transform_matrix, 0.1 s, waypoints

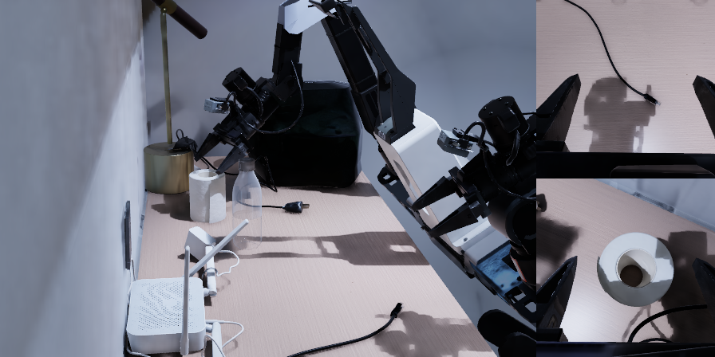R 404 -270 125, 72 26 -64, 34 -94 0, 101. L 133 302 193, 83 -11 -54, -12 -99 2, 101. Camera 596 1406 632, -18 -93 -31, -98 19 0
right matrix: 0.607 0.336 0.720 0.404 0.216 -0.942 0.258 -0.270 0.765 -0.001 -0.644 0.125; gripper: 0.101
left matrix: 0.540 -0.118 0.833 0.133 -0.047 -0.993 -0.109 0.302 0.840 0.020 -0.542 0.193; gripper: 0.101

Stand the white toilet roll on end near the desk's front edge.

right matrix: 0.608 0.335 0.720 0.406 0.217 -0.942 0.256 -0.270 0.764 0.000 -0.645 0.119
